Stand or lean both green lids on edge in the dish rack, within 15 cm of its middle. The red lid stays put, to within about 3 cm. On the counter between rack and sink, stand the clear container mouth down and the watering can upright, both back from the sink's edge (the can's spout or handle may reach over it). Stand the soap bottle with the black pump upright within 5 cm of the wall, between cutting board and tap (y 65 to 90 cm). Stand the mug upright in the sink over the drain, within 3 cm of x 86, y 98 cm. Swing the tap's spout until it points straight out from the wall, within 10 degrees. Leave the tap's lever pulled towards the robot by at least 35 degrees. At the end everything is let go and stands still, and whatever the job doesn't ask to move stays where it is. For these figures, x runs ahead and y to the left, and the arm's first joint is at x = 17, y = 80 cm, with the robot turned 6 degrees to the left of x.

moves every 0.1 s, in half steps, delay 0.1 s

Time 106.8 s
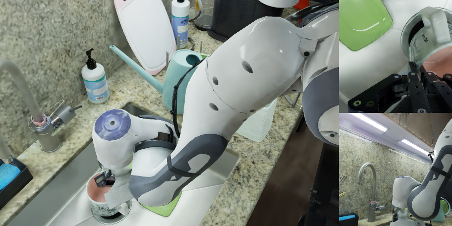C548 R465702363491598518411500454007e557565326

hold
hold
hold
hold
hold
hold
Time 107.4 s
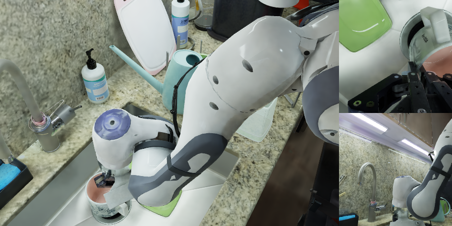C548 R465702362491598517411500454007e557565327

hold
hold
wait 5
R502498501500502500524
R502498501500502500524
R502498501500500500523
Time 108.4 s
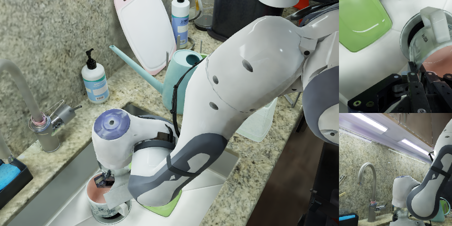C548 R465703362492598517411501454012e557565327

R500496500502500501513
R500468500
R500442500
R503418499
R508404497501496498500
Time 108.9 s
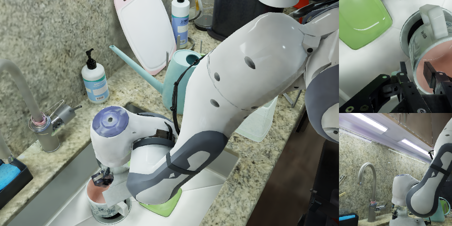C548 R465699363491598518411501454031e558563326

R522428490504486491500
R536456487507476484500
R546488485511466479500
R548508486515460476500
R547516488516456472500
